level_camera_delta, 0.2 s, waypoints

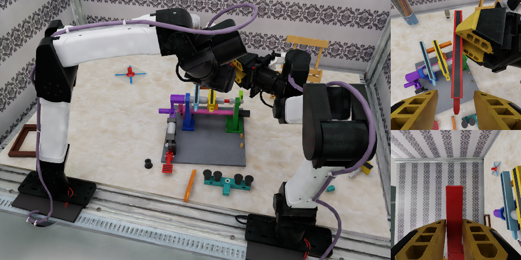R 98 498 754, -75 -2 66, -2 100 1, 18. L 47 483 667, 29 72 63, 90 1 -43, 43. Camera 755, 0 70 71, 100 1 0

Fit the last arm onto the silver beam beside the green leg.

R500501500499500500482 L503507503500501501501
